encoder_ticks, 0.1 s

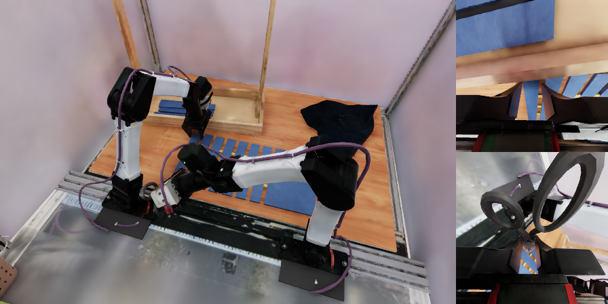R joints 84 95 58 3 -20 -67, 24 165 131, -26 82 -52, 44 57 69, 26. L joints -15 113 78 -43 -3 -15, 360 205 15, 20 -1 -98, 0 -100 1, 48. Camera -325 -133 810, 61 18 -77, 28 -96 0
3005,3128,2707,2085,1823,1286,26,1873,3333,2930,1564,2016,1883,48

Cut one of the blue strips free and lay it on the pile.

3005,3128,2707,2085,1823,1286,0,1873,3336,2919,1579,2010,1883,20
